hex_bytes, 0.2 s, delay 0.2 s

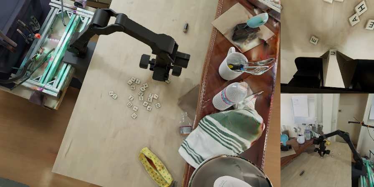R 92 940 372, -1 100 0, -97 -1 24, 16. Camera 965, 0 96 27, 100 0 0

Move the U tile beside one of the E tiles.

8037FF8418127FC7FBDE8
